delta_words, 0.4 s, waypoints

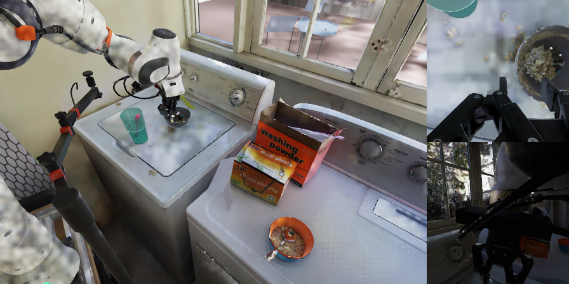R -174 553 797, -10 97 22, 38 -17 91, 40. Camera 685, 0 67 74, 100 0 0

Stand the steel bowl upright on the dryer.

R left 7 down 64 away 19 tipaway 0 close 1
